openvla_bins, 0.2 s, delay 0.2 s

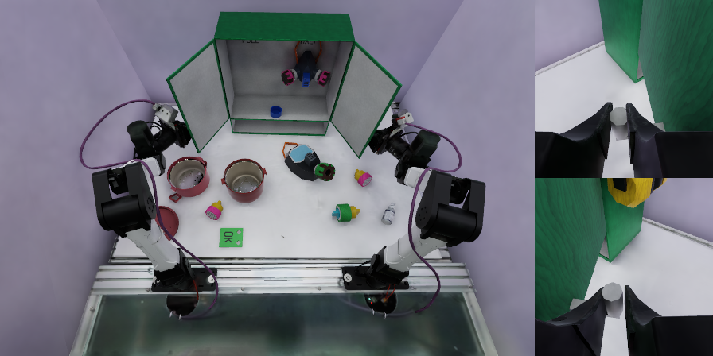R 359 -156 876, -55 -68 49, 83 -48 27, 17. L -272 -184 887, 59 -66 46, 80 52 -29, 16. Camera 850, 0 -49 -87

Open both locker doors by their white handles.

130 126 129 129 125 126 45 126 126 129 127 129 131 47
